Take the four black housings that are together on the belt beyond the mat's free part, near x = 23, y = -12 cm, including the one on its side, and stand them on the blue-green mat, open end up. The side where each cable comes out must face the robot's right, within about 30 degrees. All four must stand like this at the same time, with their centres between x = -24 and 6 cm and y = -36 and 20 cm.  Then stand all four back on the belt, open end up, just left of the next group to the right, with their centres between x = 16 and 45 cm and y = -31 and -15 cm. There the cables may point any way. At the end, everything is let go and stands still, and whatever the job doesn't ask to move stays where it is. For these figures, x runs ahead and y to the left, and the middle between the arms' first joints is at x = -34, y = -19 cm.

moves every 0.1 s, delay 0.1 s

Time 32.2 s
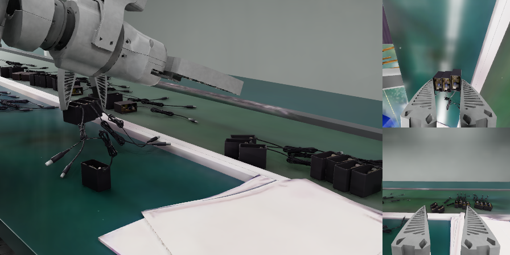C515 R509528429570537561566500425119e375478337 L443558504502594466570523568082e383414535

L494512503
L495512503
L494512503
L495510503
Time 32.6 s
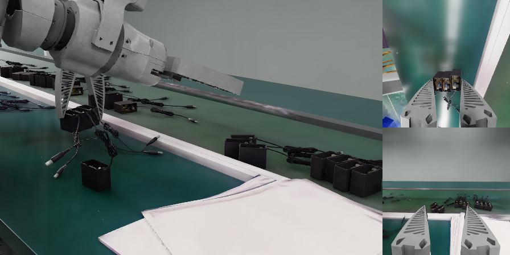C515 R509528429570537561566500425119e375478337 L441562505501594465571524566082e384417536

L497507503
L498506502
L498507502
L498507502
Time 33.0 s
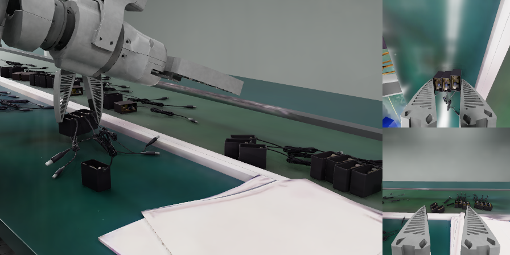C515 R509528429570537561566500425119e375478337 L440565506501594465571524566082e384418536

L498507503
L499506502
L499506501
L499504501500501500525
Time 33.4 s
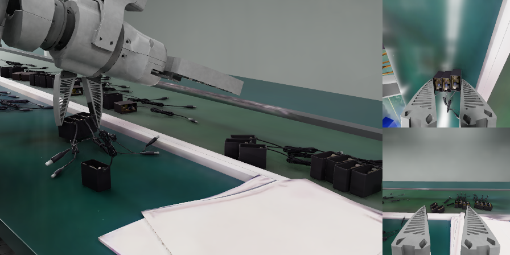C515 R509528429570537561566500425119e375478337 L440567506501594465571524566082e384419537

L500502501500501500525
L499501500500501500520
L499501500
hold
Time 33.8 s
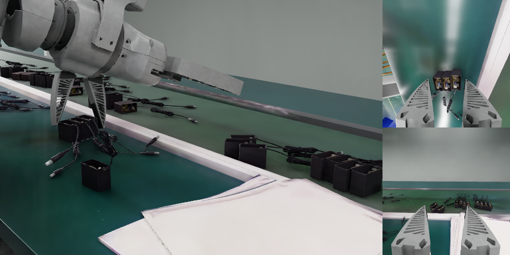C515 R509528429570537561566500425119e375478337 L440567506501594465572524566105e384419537

L498501499
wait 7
L500486500
L500471500
L502463503
